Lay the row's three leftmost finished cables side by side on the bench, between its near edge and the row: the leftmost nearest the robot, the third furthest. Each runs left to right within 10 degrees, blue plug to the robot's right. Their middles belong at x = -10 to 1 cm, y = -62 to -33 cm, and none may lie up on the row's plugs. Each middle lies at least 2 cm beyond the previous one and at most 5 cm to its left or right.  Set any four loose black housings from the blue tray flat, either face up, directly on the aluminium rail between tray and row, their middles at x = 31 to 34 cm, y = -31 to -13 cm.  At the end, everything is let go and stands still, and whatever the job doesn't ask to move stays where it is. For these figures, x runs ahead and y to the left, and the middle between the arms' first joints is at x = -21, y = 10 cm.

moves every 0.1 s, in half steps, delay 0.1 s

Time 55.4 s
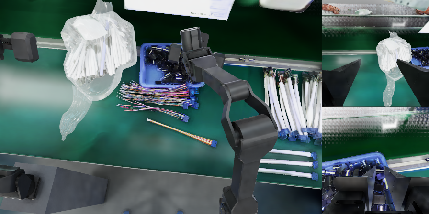C569 R532676370518571569597499475019 L408619342510567574599498488086

hold
hold
R499490496498500501506
R498478491
R498470491
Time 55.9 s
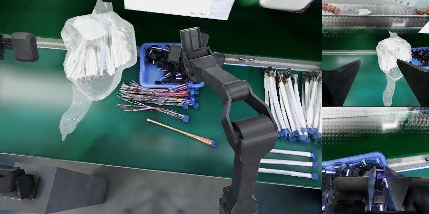C569 R532675369517572567597499476018 L408619342510567574599498488086

R499468493
R499472496
R499484498
R498492501
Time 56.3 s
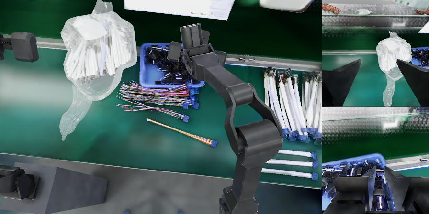C569 R531671368517572568597500476018 L408619342510567574599498488086

R498496501
R500496500
R501496502
hold
R498496501
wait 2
